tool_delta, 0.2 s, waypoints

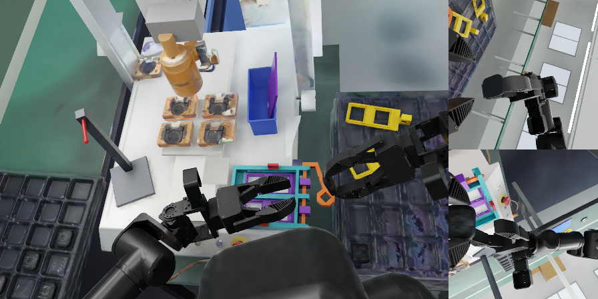R 70 810 356, -90 39 -16, -42 -77 48, 42. L -18 834 350, 98 -6 19, 17 -30 -94, 45. Camera 967, -15 86 48, 98 18 0

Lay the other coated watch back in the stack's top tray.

R495466482506480520458 L489481491496470514492
